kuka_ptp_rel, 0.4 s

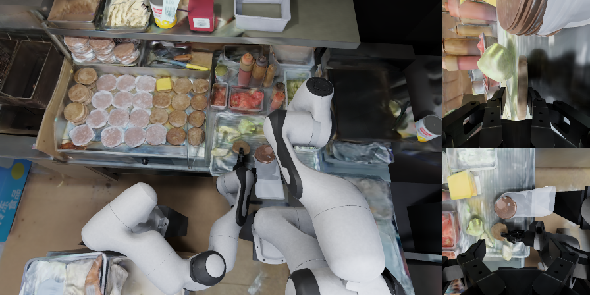R joints 1 -42 0 -154 1 112 46, 326 -272 458, 0 1 -100, -100 0 0, 85. L joints 45 -100 -124 -123 20 181 -94, 382 -141 57, 93 -5 -37, -37 1 -93, 30. Camera -40 -33 1313, 33 0 -94, 5 -100 2

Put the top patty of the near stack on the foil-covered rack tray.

L: PTP_REL {A1 -0.49, A2 2.09, A3 -0.13, A4 -2.67, A5 1.91, A6 5.03, A7 0.03}
L: GRIP(41.6)
